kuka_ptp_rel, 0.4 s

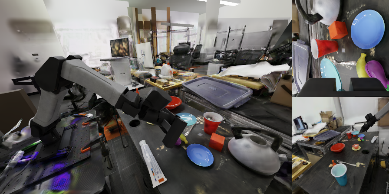R joints -35 131 95 -3 -19 70, 535 -265 111, 78 -16 -60, -60 2 -80, 1. Camera 267 -546 419, 39 82 -42, 88 -47 -9

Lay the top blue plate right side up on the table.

PTP_REL {A1 8.75, A2 -7.02, A3 -10.42, A4 2.24, A5 1.50, A6 1.38}
GRIP(0.0)
